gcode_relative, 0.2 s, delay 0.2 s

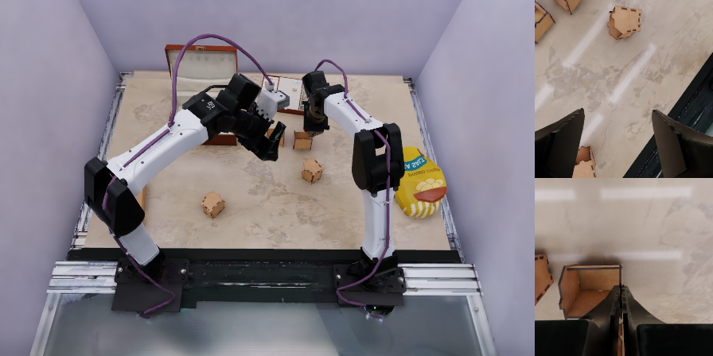R 459 -151 60, 40 -1 -92, 0 -100 1, 2. L 284 -4 225, 26 -61 -75, -74 -62 24, 69. Camera -193 -7 960, 47 0 -88, 3 -100 2

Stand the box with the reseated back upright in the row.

T1 G91 G1 X0.3 Y0.1 Z0.1 A0.1 B0.2 C-0.2 S0.0
T2 G91 G1 X0.0 Y0.0 Z0.0 A0.0 B0.0 C0.0 S69.7
